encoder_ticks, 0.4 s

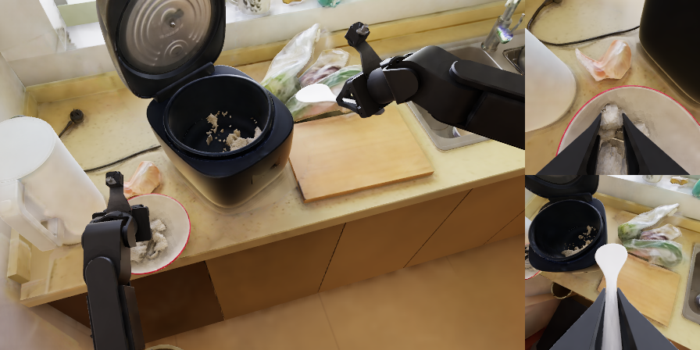R joints -81 50 84 -98 -88 -24 48, 556 -211 278, 57 30 -76, 41 -91 -6, 16. L joints 21 -7 1 83 9 -9 -64, 547 233 59, 64 -9 -76, -14 -99 0, 28. Camera 113 71 773, 54 -15 -83, -27 -96 0
1128,2617,3001,935,1052,1781,2597,16,2291,1965,2060,2989,2154,1940,1315,28

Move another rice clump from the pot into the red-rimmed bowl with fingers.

1128,2617,3001,935,1052,1781,2597,0,2289,1964,2060,2992,2154,1940,1320,45
